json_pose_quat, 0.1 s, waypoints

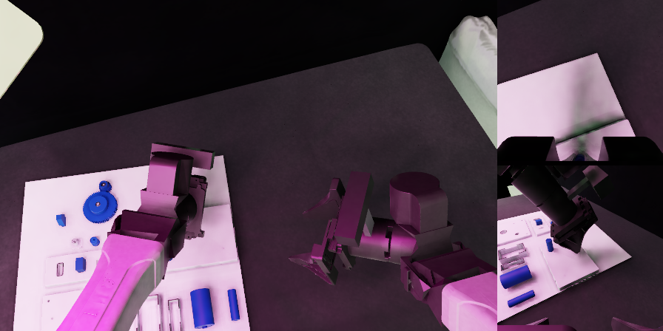R 335 -159 108, 56 72 -42, 79 -61 0, 73. L 448 6 37, 51 -28 -81, -48 -88 0, 9. Camera 158 -2 769, 44 -15 -89, -32 -95 1
{"right": {"position": [0.335, -0.159, 0.108], "rotation": [0.237, -0.754, -0.372, -0.486], "gripper": 0.073}, "left": {"position": [0.448, 0.006, 0.037], "rotation": [0.075, 0.922, -0.235, 0.298], "gripper": 0.009}}

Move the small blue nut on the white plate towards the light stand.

{"right": {"position": [0.334, -0.158, 0.108], "rotation": [0.236, -0.756, -0.370, -0.486], "gripper": 0.074}, "left": {"position": [0.452, 0.004, 0.079], "rotation": [0.086, 0.909, -0.231, 0.335], "gripper": 0.000}}
